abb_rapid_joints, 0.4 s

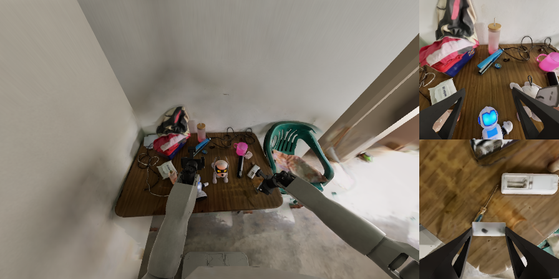R joints -10 -50 38 91 -16 -47 31, 499 -300 49, 22 23 -95, 74 -68 1, 62. L joints -4 4 -11 -107 12 43 -17, 604 149 220, 85 1 -53, 1 -100 0, 88. Torso joints -205. Base. Camera 158 58 865, 69 -1 -73, 0 -100 1
T_ROB_R: MoveAbsJ [-10.2,-50.1,38.4,90.7,-15.7,-47.1,31.2], vmax, fine, tool0;
T_ROB_R: g_MoveTo 62.5;
T_ROB_L: MoveAbsJ [-4.0,3.9,-11.2,-106.5,11.7,43.2,-16.7], vmax, fine, tool0;
T_ROB_L: g_MoveTo 88.2;
Set_torso [-205.0];
Set_base [0.0,0.0,0.0];

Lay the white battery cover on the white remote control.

T_ROB_R: g_MoveTo 56.0;
T_ROB_L: g_MoveTo 90.0;
Set_base [19.3,0.0,0.0];
